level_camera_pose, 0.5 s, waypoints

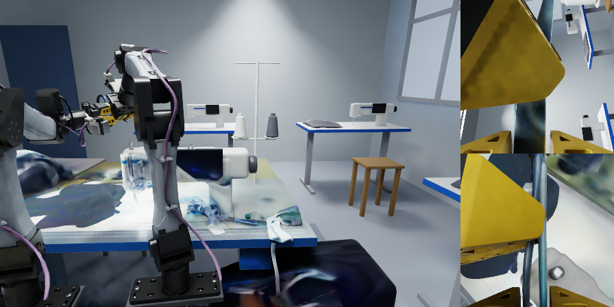R -352 112 868, -48 70 53, 68 -9 73, 12. L -387 105 892, 79 -10 61, -3 98 20, 16. Camera 467, 0 26 96, 100 0 0
R412528467452570553568491573012 L403526473579490561497598520016

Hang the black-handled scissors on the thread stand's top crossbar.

R412528467453570553568491572000 L403526473579489561497598521031
